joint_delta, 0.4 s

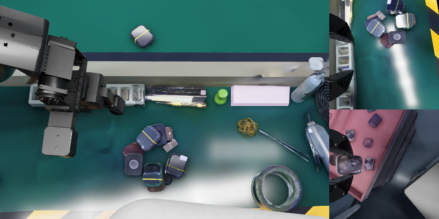R joints -28 -76 100 -108 51 21 37, 149 -431 -131, 10 -17 -98, 67 74 -6, 39. L joints -116 75 -140 -127 -27 -17 -55, 312 252 117, 6 -10 -99, -24 96 -11, 55. Camera 141 47 864, 28 10 -95, 34 -94 0

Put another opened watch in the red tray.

R601641479762400530360485 L679194621468561753403501
